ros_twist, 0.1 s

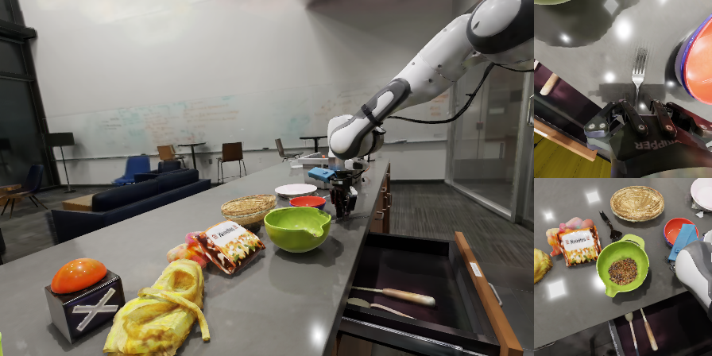R 681 29 18, 0 0 -100, 99 -16 0, 41. Camera -17 615 341, 90 -39 -19, -41 -91 -8

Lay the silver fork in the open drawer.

twist: {linear: {x: 0.000, y: 0.000, z: 0.000}, angular: {x: 0.00, y: 0.00, z: 0.00}}
gripper: {position: 0.036}
